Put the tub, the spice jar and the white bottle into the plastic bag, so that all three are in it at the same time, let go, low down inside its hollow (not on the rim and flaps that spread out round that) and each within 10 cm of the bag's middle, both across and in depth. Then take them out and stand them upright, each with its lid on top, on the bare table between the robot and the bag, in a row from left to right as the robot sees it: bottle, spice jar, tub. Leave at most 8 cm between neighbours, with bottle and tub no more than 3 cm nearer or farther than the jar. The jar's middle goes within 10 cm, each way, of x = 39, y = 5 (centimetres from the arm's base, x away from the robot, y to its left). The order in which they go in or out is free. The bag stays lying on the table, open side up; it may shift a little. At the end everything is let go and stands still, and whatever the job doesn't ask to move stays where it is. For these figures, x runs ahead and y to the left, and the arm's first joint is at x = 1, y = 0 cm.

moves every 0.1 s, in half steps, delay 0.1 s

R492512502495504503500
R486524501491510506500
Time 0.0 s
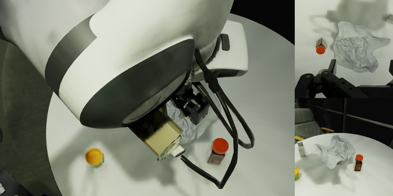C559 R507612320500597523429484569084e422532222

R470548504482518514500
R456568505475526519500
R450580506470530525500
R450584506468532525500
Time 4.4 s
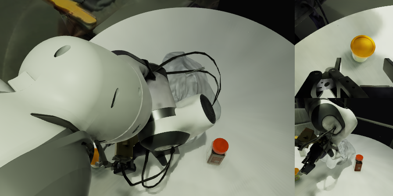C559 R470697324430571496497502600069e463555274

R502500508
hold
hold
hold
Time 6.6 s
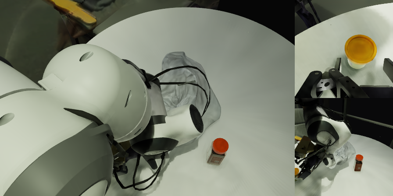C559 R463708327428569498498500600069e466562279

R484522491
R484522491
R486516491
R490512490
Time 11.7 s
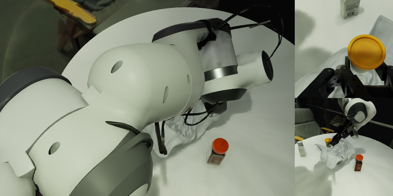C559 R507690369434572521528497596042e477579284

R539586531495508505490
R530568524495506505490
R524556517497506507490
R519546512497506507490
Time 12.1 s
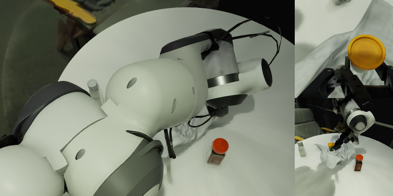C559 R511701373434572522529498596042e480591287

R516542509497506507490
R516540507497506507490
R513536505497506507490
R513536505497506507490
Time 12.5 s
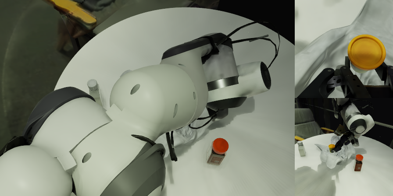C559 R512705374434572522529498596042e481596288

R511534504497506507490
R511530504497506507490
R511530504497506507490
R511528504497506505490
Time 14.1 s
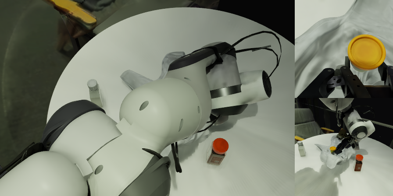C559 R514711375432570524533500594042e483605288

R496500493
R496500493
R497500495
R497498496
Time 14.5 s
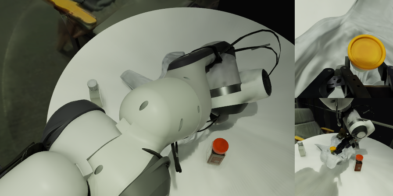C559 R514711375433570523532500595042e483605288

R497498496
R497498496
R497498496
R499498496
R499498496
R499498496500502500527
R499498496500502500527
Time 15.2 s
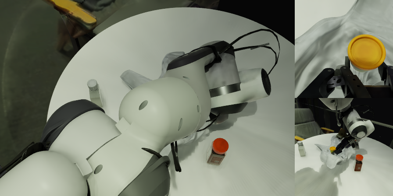C559 R513711375433570522532500595042e483605288

R499498496500502500527
R502500498500502500520
R502502500500502500508
R502504502
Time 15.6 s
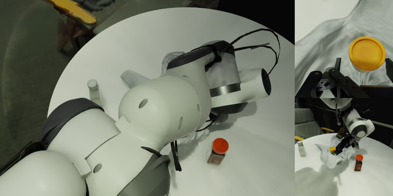C559 R513710374432570522532501595069e483603288

R503504504
R501504504
R501502504
R501502504
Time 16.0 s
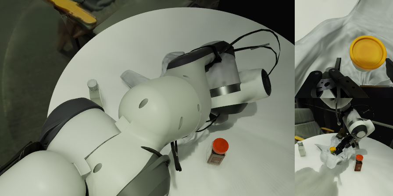C559 R513711374433571522532501595068e483603288

R501502504
R501502504
R512484499
R525466495
R529426494502500498500
R529388492501500496500
R492388493496500491500
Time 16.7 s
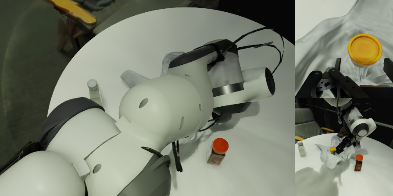C559 R516707374434571523533500594068e483600287

R454402493492502483500
R418428491487502478500
R419456486488502480500
R410468482487502476500
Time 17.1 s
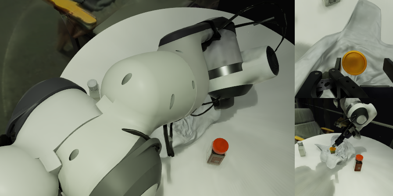C559 R513693377440576524536499593068e478586287

R414474479486502474500
R410474480486504470500
R428476478487502476500
R425474481486502474500
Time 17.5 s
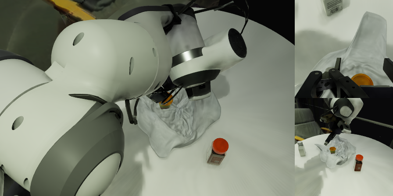C559 R500690378450584522538499592068e466571287

R425474483486502472500
R419476486483504469500
R432478490486502474500
R429478492486502474500
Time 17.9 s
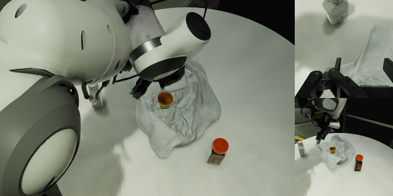C559 R488687378462591517541500591068e455561286

R429478492488502472500
R425478493485504468500
R440478494488502474500
R434478497488502474500
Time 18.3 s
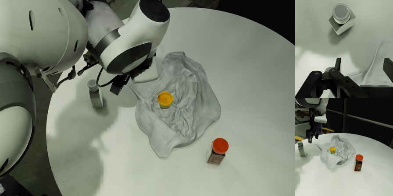C559 R475685379476596511544501590068e444555285

R438478499488502474500
R441480500488502474500
R449482500491502477500
R457486501492500481500
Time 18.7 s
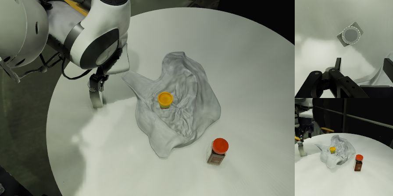C559 R464684379487599506547501588068e436552285

R469488500492500483500
R478488501493500485500
R482488502495500485500
R484488503495500487500
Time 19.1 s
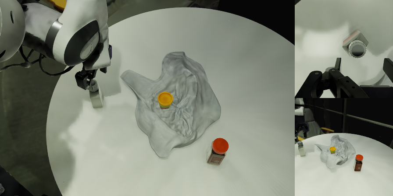C559 R459683379492600503548501588068e432552284

R488490502496498489500
R490492502496498491500
R492496502496498491500
R492500502496498491500
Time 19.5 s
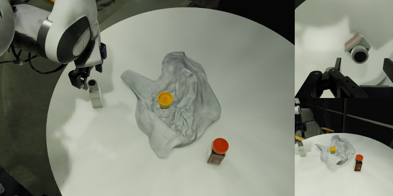C559 R456683380496600501549501587068e430552285

R496498501496498491500
R500498502498498492500
R505496503498496492500
R509496504499496494500
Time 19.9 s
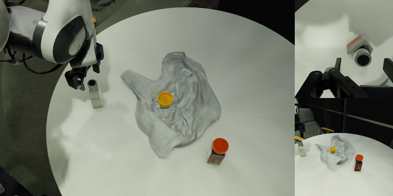C559 R454684379497600500550501587068e429551285

R509494506499496494500
R508494507499496494500
R506494507
R502496508
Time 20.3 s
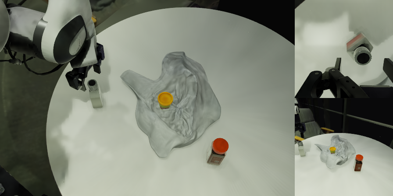C559 R455684379499600500549501587068e428551285

R502496508
R502496508
R501498506
hold
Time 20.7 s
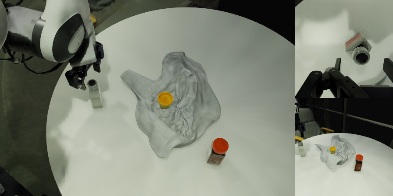C559 R455683380500600500548500588068e428551285

hold
hold
hold
hold
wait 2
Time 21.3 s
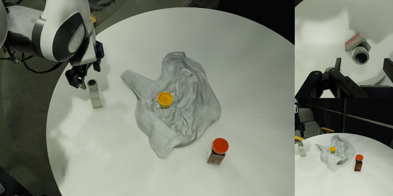C559 R455683380500600500548500588068e428551285

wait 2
R502518502
R502530502
R502538502
R503538505
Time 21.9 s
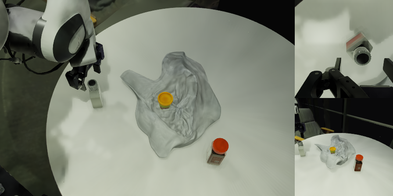C559 R455685379500600499548501588068e428552286

R502534508
R500528510
R498524511
R498516509
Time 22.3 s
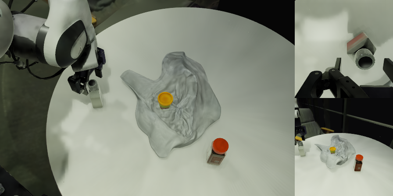C559 R456690378501600497548502588068e428554288

R496516509505502503500
R496518509505502503500
R496516509505502503500
R494512509505502505500
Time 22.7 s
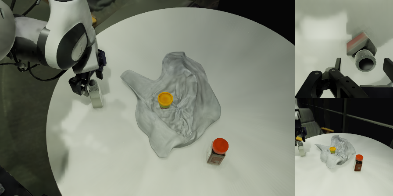C559 R456692378502600497548502588068e428555289

R494508509505502505500
R494506509505502505500
R494504509507502505500
R494504509505502505500
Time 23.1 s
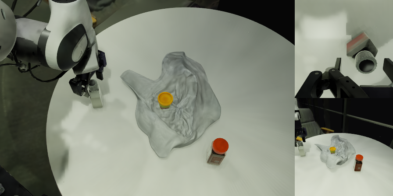C559 R456692379502600497548501588068e428556290

R495504507505502505500
R495504503503502504460
R496502501503500504460
R498502498500498502460
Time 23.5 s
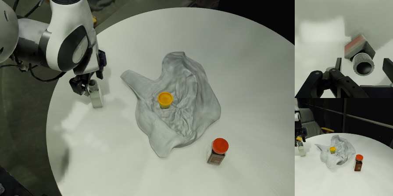C559 R456693380500600499549500587060e429556290

R498500498500498502460
R500500498500496500463
R500500498500498500469
R499500496500498500469
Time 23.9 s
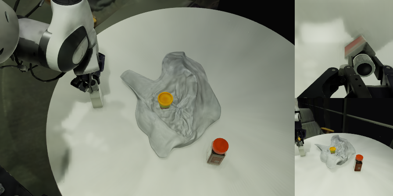C559 R455693380500600500549500587032e429556290

R499500496500498500469
hold
hold
hold
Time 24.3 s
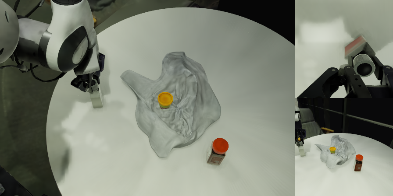C559 R455693380500600500548500588032e429556290

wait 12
R502478498
R506456499
R531420500500498500490
R558386502500494500490
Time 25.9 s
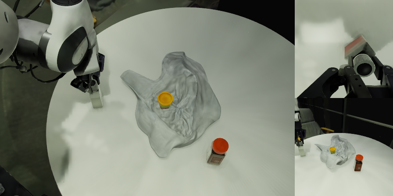C559 R455692380500600500548500588032e429555289

R580382504500492500490
R593392507500490498490
R598412510498490498490
R581440514497492496490
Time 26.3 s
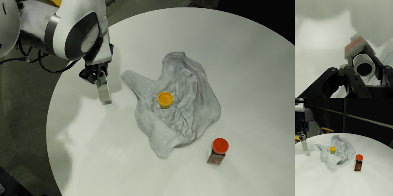C559 R465679379498600501545500589032e432551283

R581454518497490495490
R588460520497490495490
R598460520496488493490
R588466520496490493490
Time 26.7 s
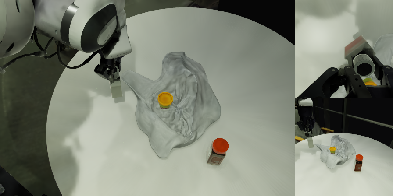C559 R475673378497600501541500591032e435550282

R597470523496490493490
R601476524496490493490
R612478526494490493490
R597482525494492493490
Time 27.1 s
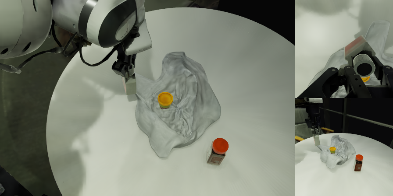C559 R486669378497600502537499593032e439551282

R599486526495490495490
R602488528495490495490
R610488528497488495490
R594490527497492495490
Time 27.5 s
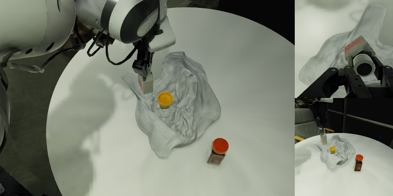C559 R499668378498600501532500595032e443554284

R596500527497492496490
R596510527497492496490
R602516530497490496490
R586514529498492498490
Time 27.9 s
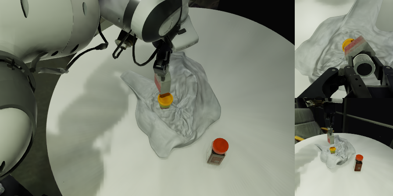C559 R512669379499600501528500596032e448558287

R572534530498494498490
R560554530498494500490
R551566530
R543552530
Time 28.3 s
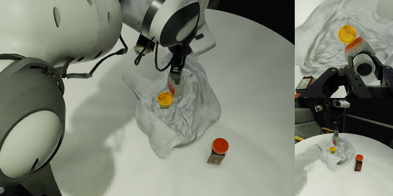C559 R521676379499600499524501597032e453565291

R535550529
R525542530
R516546525
R514540526
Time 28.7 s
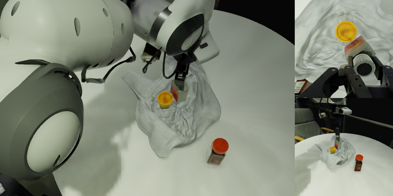C559 R524683379499600499524502597032e456570293

R516526525
R517518525
R519512525
R519512525
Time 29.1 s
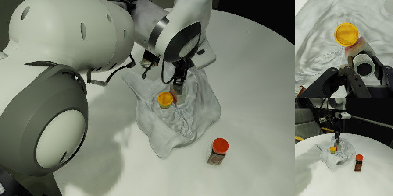C559 R523689379499600498524502597032e456573295

R519512525
R517510525
R517510525
R517512525
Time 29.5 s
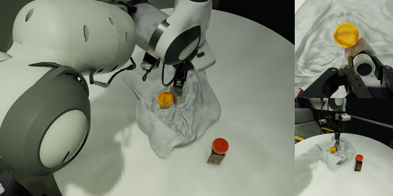C559 R523691379499600498524502597032e457574296

R517508525
R517504525
R517500525
R517498523
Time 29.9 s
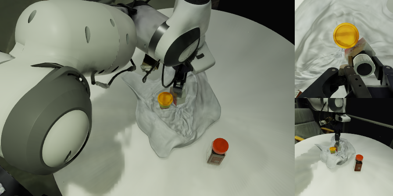C559 R523693379499600498524502597032e457575296

R517498521
R512498518
R507498513
R501498506
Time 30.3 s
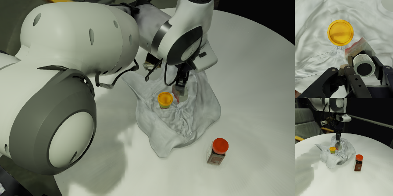C559 R525693382499600500524500597032e458577297

hold
hold
R497498496
R497498496
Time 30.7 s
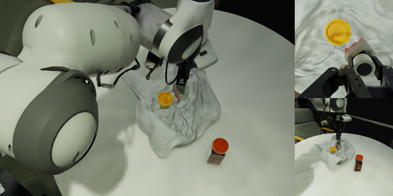C559 R526693383500600500523500597032e458578297

R497498496
R497498496
R497498496
R497498496
R497498496
R497498496
R497498496500500500537
R497498496500500500537
R497498496500500500537
R498498498500500500527
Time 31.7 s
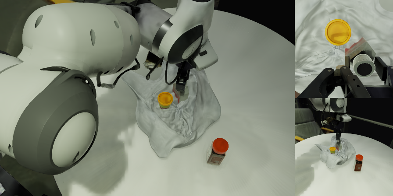C559 R526693383499600499523501597047e458578297

R498498498500500500515
hold
hold
hold
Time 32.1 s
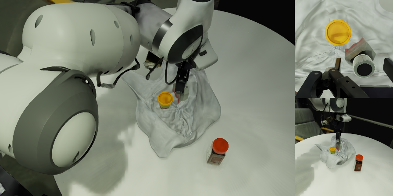C559 R526693383499600499523501597069e458578297

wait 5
R500476500
R500458500
R511438475
R522426448500498498500
R532444420
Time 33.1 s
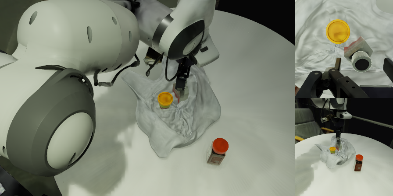C559 R526687382499600501524500597069e458575295

R539464402498494498500
R541486395498492498500
R533498424498494498500
R536504427499494496500
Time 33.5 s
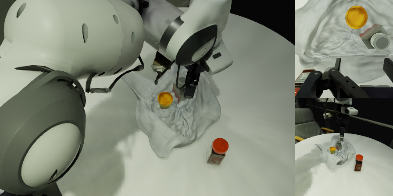C559 R531681368498600500523501597069e458566289

R538504427499492496500
R544502419499492496500
R537498435499494496500
R539496433501494496500
